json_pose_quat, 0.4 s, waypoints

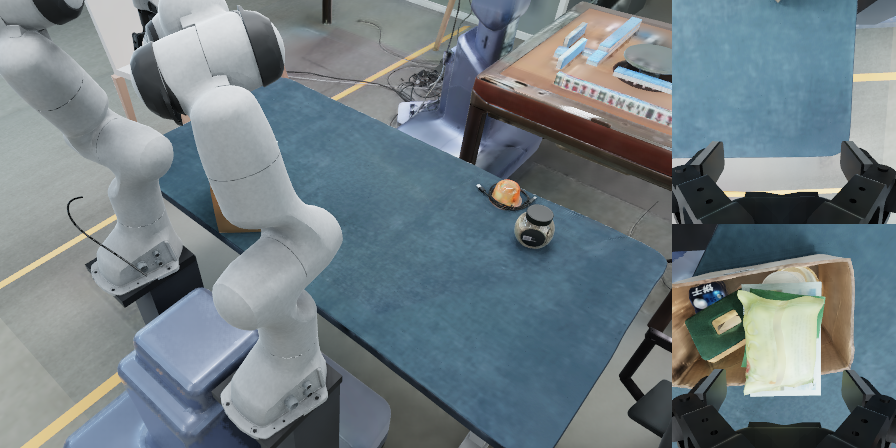R 313 257 254, 12 -14 -98, 82 58 1, 85. L 308 541 317, 0 0 -100, -100 0 0, 85. Camera -364 -707 998, 53 49 -69, 68 -73 0
{"right": {"position": [0.313, 0.257, 0.254], "rotation": [0.085, 0.459, 0.884, -0.037], "gripper": 0.085}, "left": {"position": [0.308, 0.541, 0.317], "rotation": [0.002, -0.707, 0.707, 0.000], "gripper": 0.085}}

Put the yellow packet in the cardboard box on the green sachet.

{"right": {"position": [0.313, 0.255, 0.261], "rotation": [0.084, 0.460, 0.883, -0.037]}, "left": {"position": [0.308, 0.541, 0.318]}}
